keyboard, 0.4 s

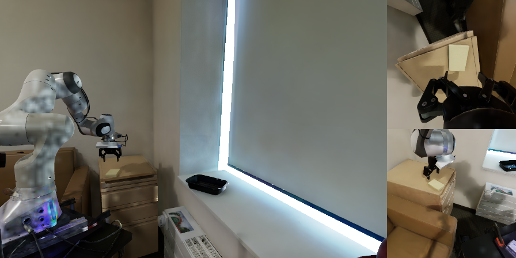R -582 429 1410, -2 98 19, -99 1 -12, 89. Camera 519, 0 13 99, 100 -2 0

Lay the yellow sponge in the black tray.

> a1 r1 x1
